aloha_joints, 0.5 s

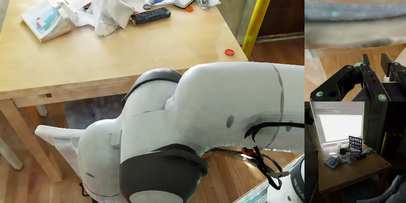R joints 54 87 1 -90 -89 129 -11, 367 269 -312, 63 -43 -64, -49 -87 11, 27. Camera 8 388 651, 53 -34 -77, -54 -84 0
[0.950, 1.522, 0.016, -1.574, -1.550, 2.257, -0.197, 0.30]

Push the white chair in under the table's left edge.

[0.925, 1.523, -0.019, -1.545, -1.572, 2.254, -0.222, 0.00]
